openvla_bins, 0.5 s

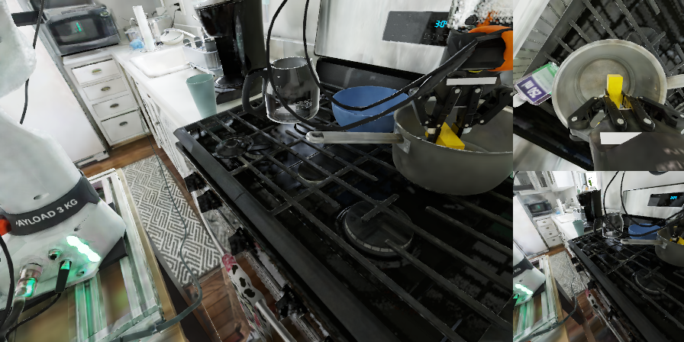R 317 -54 424, 12 79 60, -97 -3 23, 27. Camera 356, -13 -78 -61

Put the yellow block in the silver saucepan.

130 139 137 129 128 129 1
